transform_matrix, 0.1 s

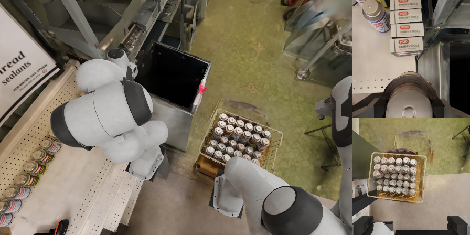R 311 -454 429, 0 0 -100, -1 -100 0, 78. L 264 477 210, -1 10 -100, 100 -6 -1, 43. Camera -137 25 1029, 37 14 -92, 36 -93 0
right matrix: 1.000 -0.010 -0.004 0.311 -0.010 -1.000 -0.003 -0.454 -0.004 0.003 -1.000 0.429; gripper: 0.078
left matrix: 0.057 0.998 -0.006 0.264 0.994 -0.056 0.095 0.477 0.095 -0.012 -0.995 0.210; gripper: 0.043

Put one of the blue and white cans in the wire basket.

left matrix: 0.069 0.998 -0.011 0.286 0.994 -0.068 0.084 0.450 0.083 -0.017 -0.996 0.210; gripper: 0.029
